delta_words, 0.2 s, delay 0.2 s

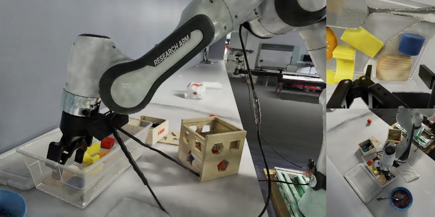R -224 322 461, -22 98 -1, -22 -6 -97, 82. Camera 357, 2 29 96, 100 -8 0

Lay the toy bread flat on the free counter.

R left 3 down 19 tipleft 1 open 1
